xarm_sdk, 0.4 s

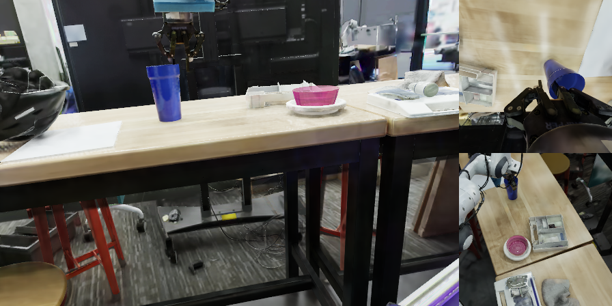R 728 237 142, 19 -1 -98, 32 95 5, 32. Camera -78 578 173, 82 -48 -32, -53 -85 -8
arm.set_servo_cartesian([728.0, 236.8, 141.7, 177.0, 10.3, 161.0])
arm.set_gripper_position(304)

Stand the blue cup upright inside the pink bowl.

arm.set_servo_cartesian([736.0, 241.8, 138.8, 175.6, 10.6, 160.8])
arm.set_gripper_position(4)
